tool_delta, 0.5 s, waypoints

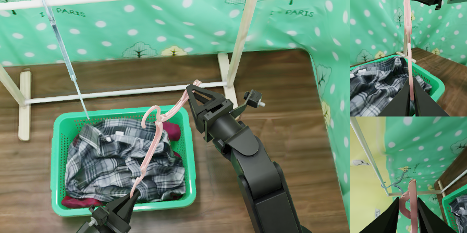R 35 809 397, -59 10 80, 6 100 -7, 27. L -90 961 220, 62 3 79, 79 -7 -61, 4. Camera 1156, 0 92 39, 100 0 0

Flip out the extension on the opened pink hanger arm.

R500498499501501499473 L490498506500499498498
